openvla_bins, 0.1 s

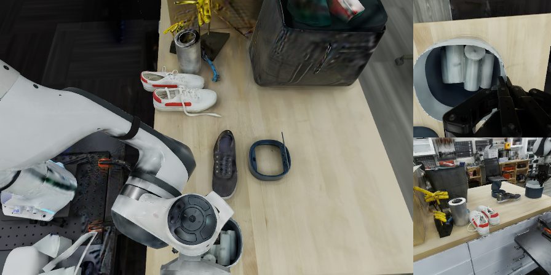R -34 266 683, -4 45 89, -100 -4 -2, 4. Camera 845, -1 -46 -89

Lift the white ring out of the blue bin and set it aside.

128 127 125 128 128 128 0
